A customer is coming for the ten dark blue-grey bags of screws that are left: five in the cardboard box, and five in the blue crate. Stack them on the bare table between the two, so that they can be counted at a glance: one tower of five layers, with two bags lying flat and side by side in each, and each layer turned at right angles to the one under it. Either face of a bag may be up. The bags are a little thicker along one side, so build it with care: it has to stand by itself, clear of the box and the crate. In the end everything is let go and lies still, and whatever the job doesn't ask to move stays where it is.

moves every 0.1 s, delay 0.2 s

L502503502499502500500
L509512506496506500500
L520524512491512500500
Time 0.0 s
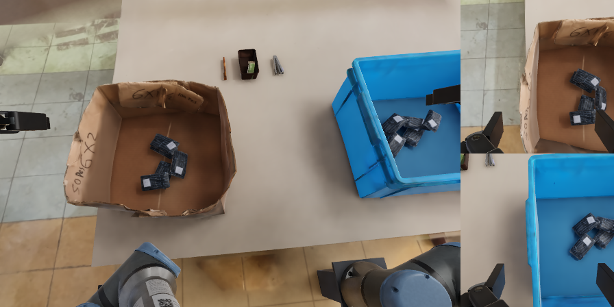C567 R611607323499589546600498506088 L404605303495588547600502507088

L531536517487518500500
L541545520484522501500
L549551519483526503500
L556555517482528505500
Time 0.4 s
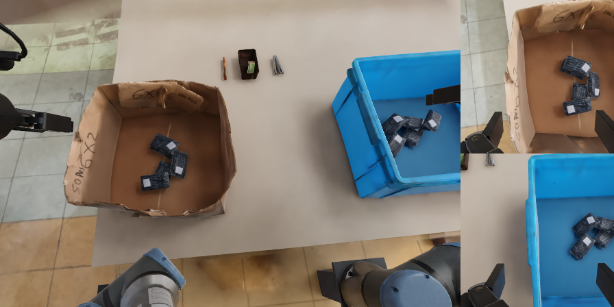C567 R611607323499589546600498506088 L410612306501592539600501495088

L559556512482529506500
L558553507484527507500
L552546502486524507500
L542536499490519506500
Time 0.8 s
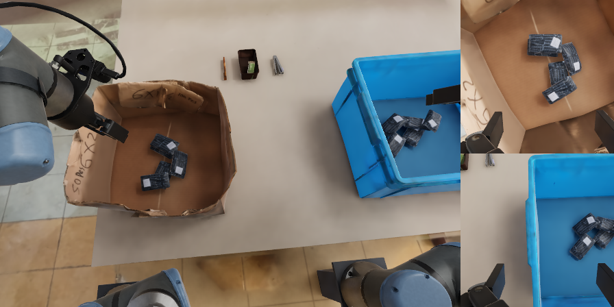C567 R611607323499589546600498506088 L432634313506599513590501457088

L527523499493512504500
L512509500498505502500
L503502500
hold
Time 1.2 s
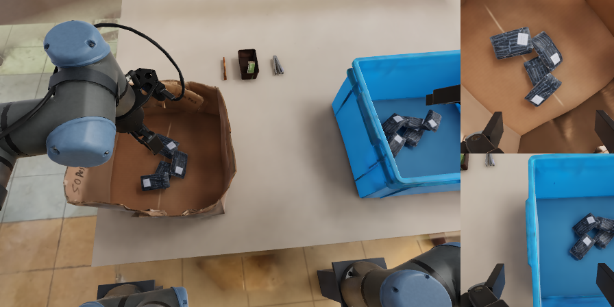C567 R611607323499589546600498506088 L445646313501600501579500439088

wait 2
L500502502500502500500
L498506505500505501500
L497512511500510502500
L496518516501515503500
L495524520501520503500
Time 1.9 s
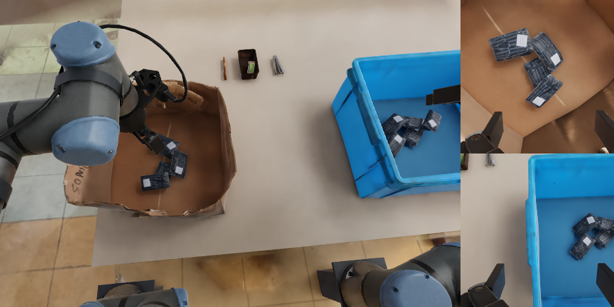C567 R611607323499589546600498506088 L446647314499600500576501435088

L494530522501524504500
L493534524501527504500
L494537525501529505500
L494539525500530505500
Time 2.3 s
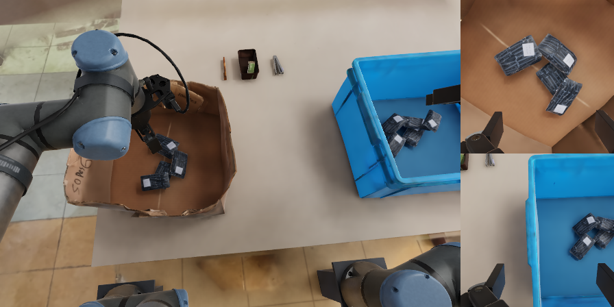C567 R611607323499589546600498506088 L444656321495600502557504418088

L494541524500531506500
L494541522499532507500
L495540520499531507500
L496539517499530507500
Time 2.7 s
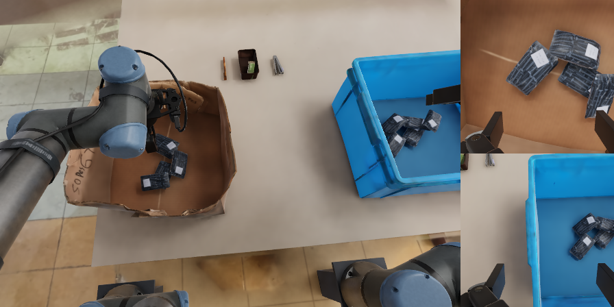C567 R611607323499589546600498506088 L441669329491599505526507404088

L496537514499528506500
L497533511498526506500
L498528510498522506500
L499524507498518505500
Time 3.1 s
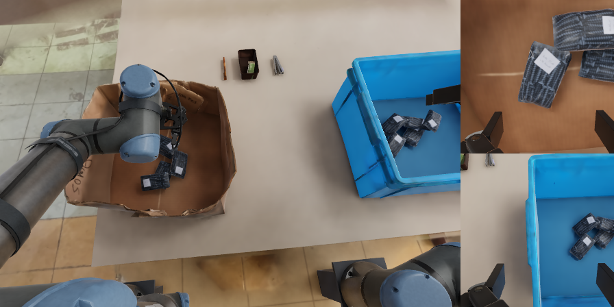C567 R611607323499589546600498506088 L439684336484598509483507402088

L499518505499513503500
L499511502499508502500
L499505501500504501500
L499502500
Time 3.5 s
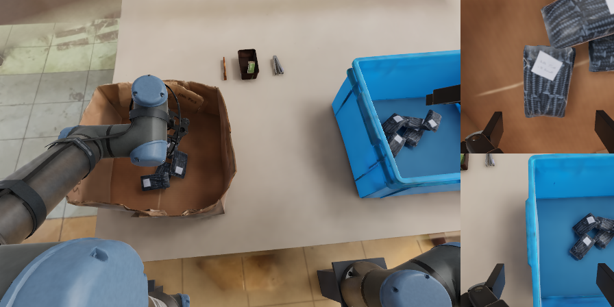C567 R611607323499589546600498506088 L439692339481598511462503407088

hold
hold
hold
L505501496498500497477
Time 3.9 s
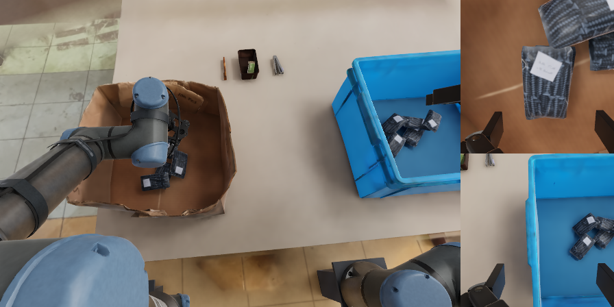C567 R611607323499589546600498506088 L439693339481597512460503408088

L510502492496500494477
L513502489495500492478
L510500492497500493493
L504505497498500496500
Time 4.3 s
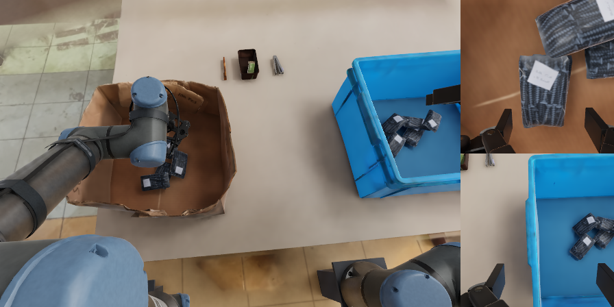C567 R611607323499589546600498506088 L441694337485599508460502408068

L500511500
L498516501
L498516501
L498515501
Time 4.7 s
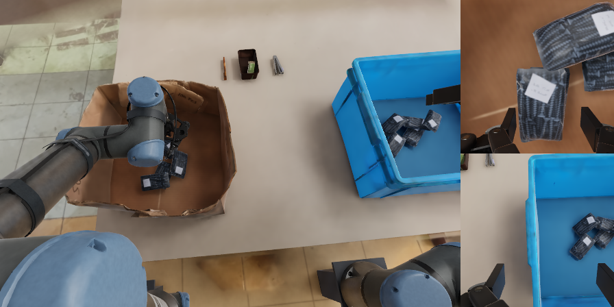C567 R611607323499589546600498506088 L443696336490599506460501408065

L499512501
L499509501
L499507500
L499503500500500500490
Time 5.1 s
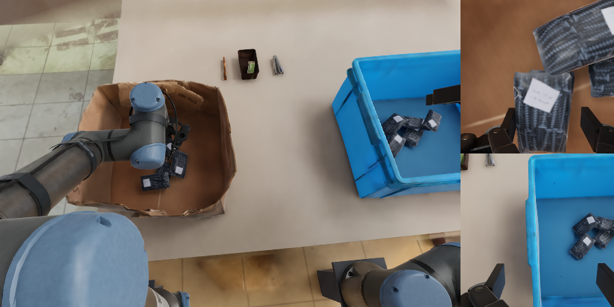C567 R611607323499589546600498506088 L442701336490599506460501408065

L500500500500500500490
L500497500500500500460
L500496500500500500460
L500496500501500500460
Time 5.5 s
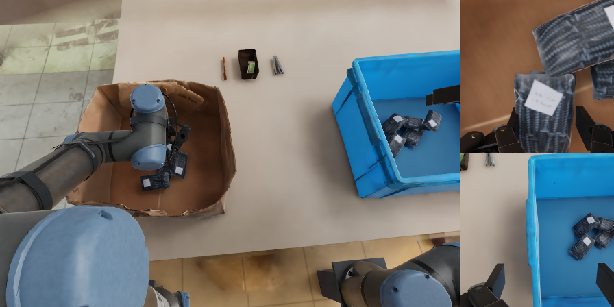C567 R611607323499589546600498506088 L442702336490599506460501408055

L500498501501500500460
L500493501501500500460
L500487501500500500460
L500482501
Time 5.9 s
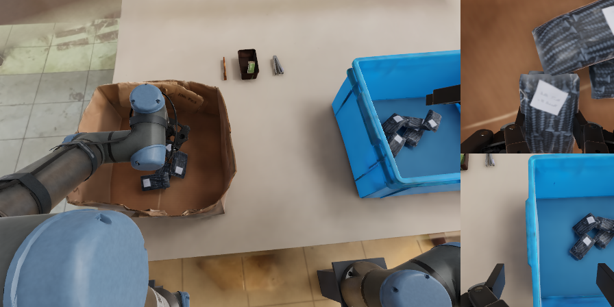C567 R611607323499589546600498506088 L442702336490599506460502408045

L500482501
L500484500
L500486501
L500491501
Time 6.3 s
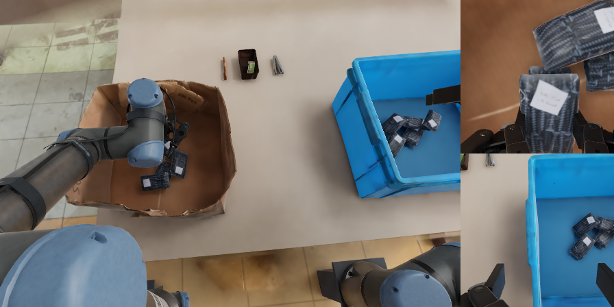C567 R611607323499589546600498506088 L442696336490599506460502408044

L500495501
hold
hold
hold
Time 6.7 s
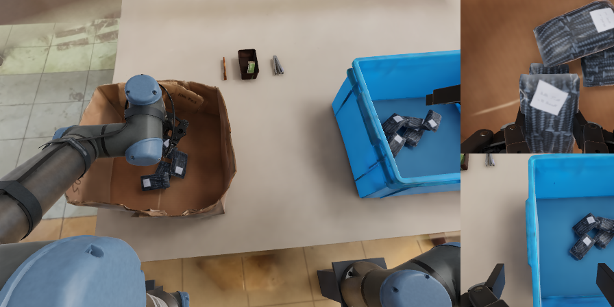C567 R611607323499589546600498506088 L442694336490599506460502408044

hold
R502501503499501500500
R509503512497503499500
R519507526493505498500
R532513539489508498500
R545522549486510499500
R560532554484512500500
R573543554483512501500
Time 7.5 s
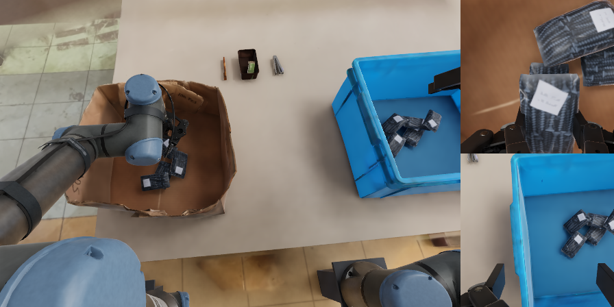C567 R617609330503592539600496500088 L442693336490599506460502408044

R585553549483513503500
R591560540484513505500
R590562530486512506500
R582559519488510506500
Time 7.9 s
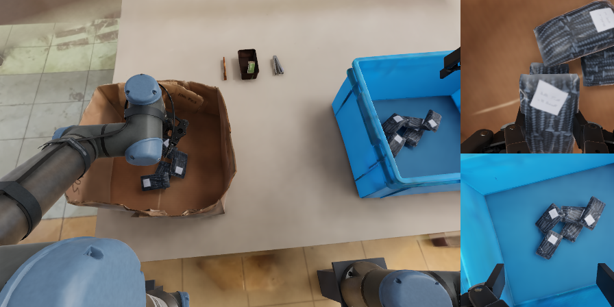C567 R646626352507599516599496484088 L442693336490599506460502408044

R566550509491508505500
R543533503495505504500
R518515501498502502500
R504503501
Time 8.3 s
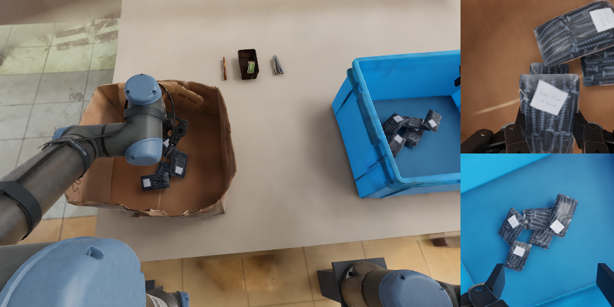C567 R672645359501600502596499473088 L442693336490599506460502408044

hold
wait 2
R497508500500502500500
R489527499500505501500
R477553495501509503500
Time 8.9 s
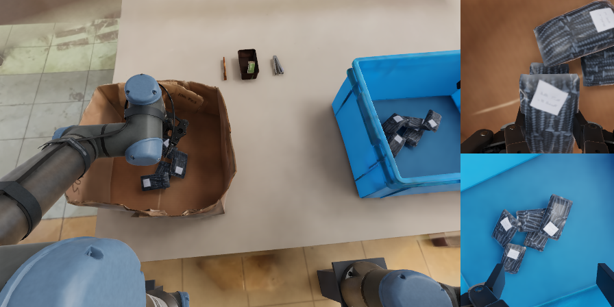C567 R676648359500600500596500471088 L442693336490599506460502408044

R466573489501513505500
R459583480501516506500
R456582472500516506500
R458574466500515506500
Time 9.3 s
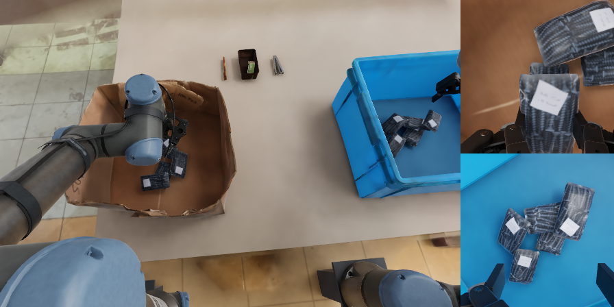C567 R668668357496600501591504459088 L442693336490599506460502408044

R465557468500512505500
R477535477500508504500
R489514489500504502500
R497503497
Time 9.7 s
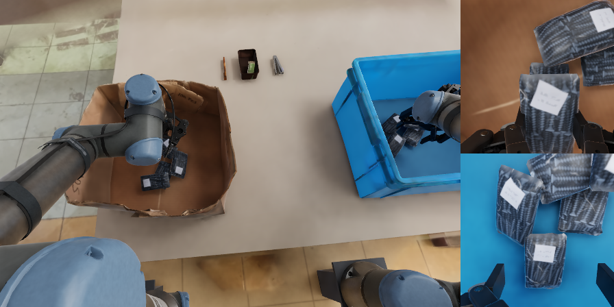C567 R655692346490599502583510445088 L442693336490599506460502408044

hold
hold
hold
hold
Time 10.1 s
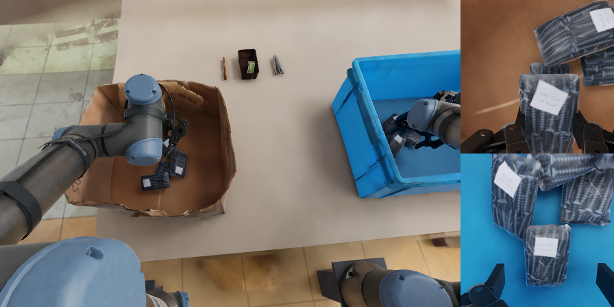C567 R652696344488599502580511442088 L442693336490599506460502408044

L503494501500501500490
L511478504500504500490
L522455505500508500490
L533433503500511500490
L540417496499514500490
L543408488499515500490
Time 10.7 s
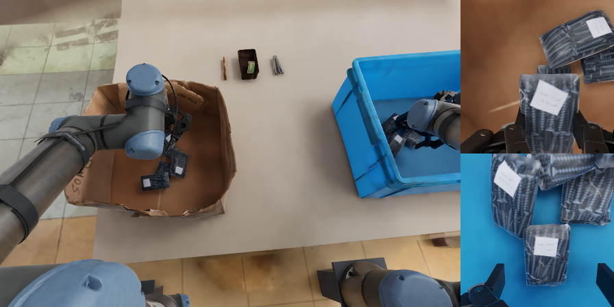C567 R652696344488599502580511442088 L447683337490599507455502411044

L541407479499515500490
L536415473500513500490
L528431473500510500490
L517456480500506500490
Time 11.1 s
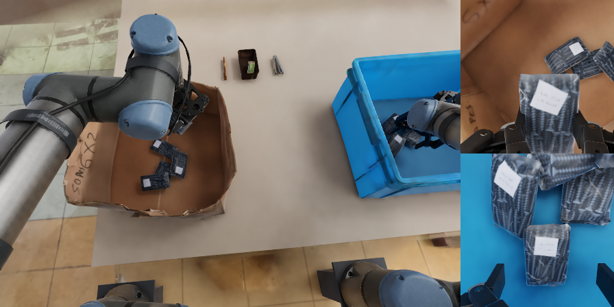C567 R652696344488599502580511442088 L462650333492599507439501420044

L508481490
L502496497
hold
hold
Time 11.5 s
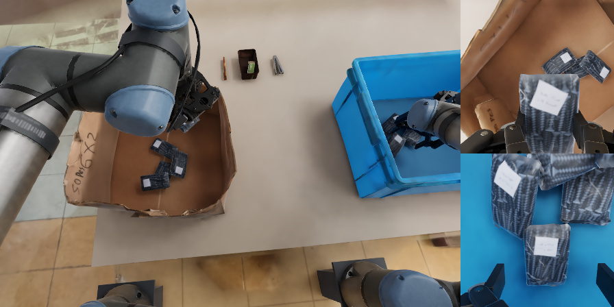C567 R652696344488599502580511442088 L468635326492599508434501425044

hold
L513500503500504499490
L549498508499513499490
L593498509499524500490
L624500503499530501490
L623503492499529500490
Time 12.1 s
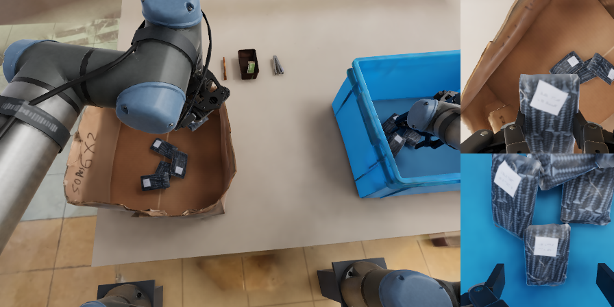C567 R652696344488599502580511442088 L479635328494599508427501432044

L591504489499521500490
L543503492500510500490
L511502498
hold
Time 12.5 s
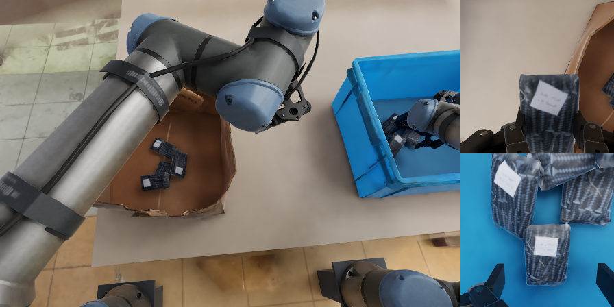C567 R652696344488599502580511442088 L517635327496600509409500458044

hold
hold
L504508504500501500490
L515530512500505500490
L529561521500510500490
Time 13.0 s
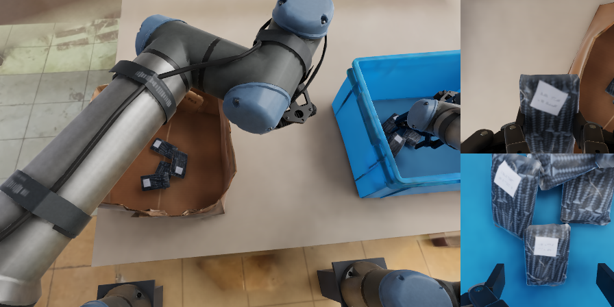C567 R652696344488599502580511442088 L518635327496599509409500459044

L540590524499514500490
L544607522499515500490
L542613514500516501490
L537607506500515501490
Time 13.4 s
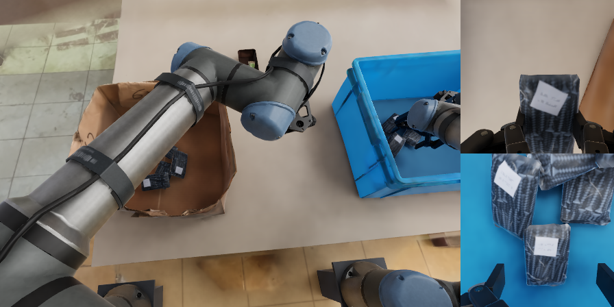C567 R652696344488599502580511442088 L529658334497599510404500471044

L527589500500513501490
L517559498500508500490
L507527497500504500490
L502507498
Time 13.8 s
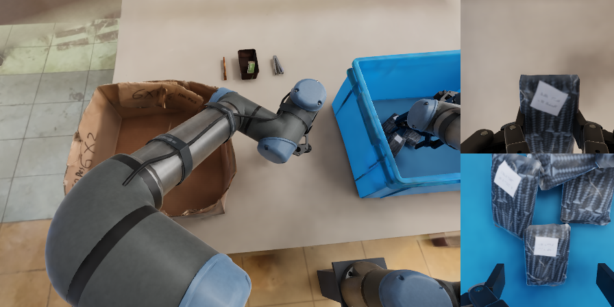C567 R652696344488599502580511442088 L541694337498599510401500488044

hold
hold
hold
R496504500503499503478 L500503499
R492509499505498506478 L501506499499499501490
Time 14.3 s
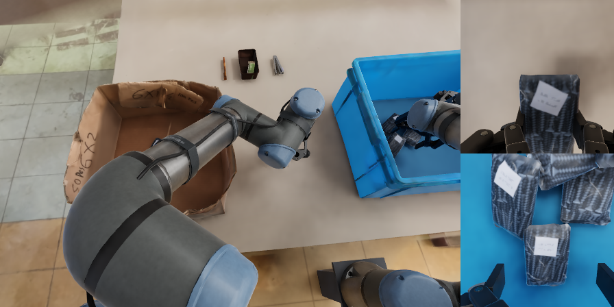C567 R652696344488599502580511442088 L542698337499599511400500490044

R492511499506498506479 L501507499
R495513499503499503500 L501510500
R497515500 L500513501
R497517501 L499517500
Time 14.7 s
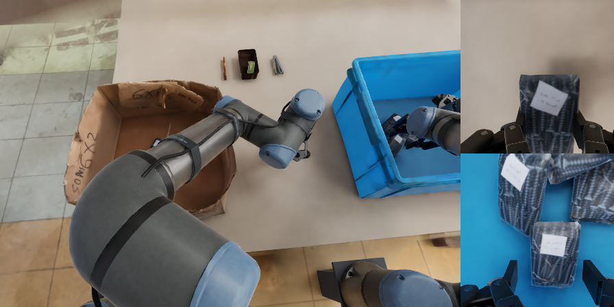C567 R650698344482598508581519444066 L543700336498600510401499489044

R497517501 L499517500
R498515501 L499514500
R498512500 L500511501
R499509500 L500508500
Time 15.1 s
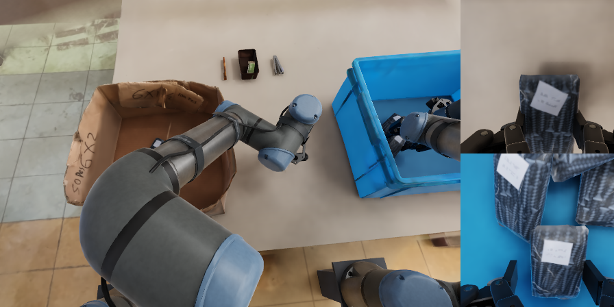C567 R648703344482598508581520444066 L543706336498600510401499489044

R499504500499500500490 L499505500
R500500499499500500490 L499502500
R501498499500500500460 L499500500500500500514
R501497500500500500460 L500500500500500500508
